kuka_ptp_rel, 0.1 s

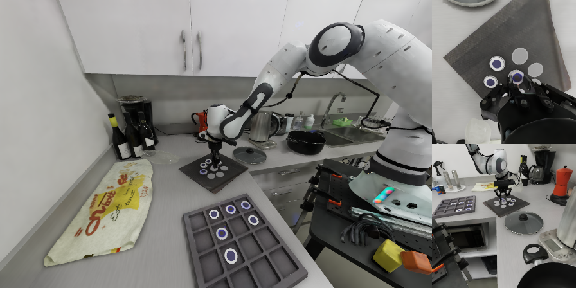R joints -3 53 14 -94 -20 145 -26, 656 124 32, -1 0 -100, -74 67 0, 35. Camera 299 654 498, 49 -74 -46, -83 -56 2

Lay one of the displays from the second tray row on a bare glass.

PTP_REL {A1 0.34, A2 0.95, A3 -0.09, A4 0.91, A5 -0.09, A6 0.06, A7 0.15}
GRIP(0.1)
